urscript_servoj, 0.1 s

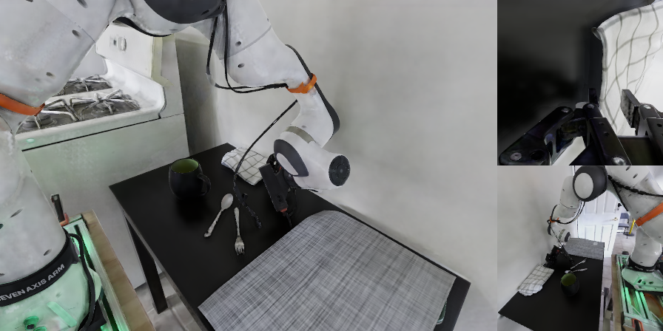R joints 4 47 -17 -106 86 111 -69, 622 64 31, 22 81 -54, -4 56 83, 26. Camera 91 -423 514, 56 63 -53, 76 -65 2
servoj([0.0743, 0.8139, -0.3018, -1.8532, 1.4992, 1.9439, -1.2090])
rq_move(177)

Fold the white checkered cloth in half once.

servoj([0.0735, 0.8389, -0.2992, -1.8355, 1.5103, 1.9571, -1.2175])
rq_move(178)
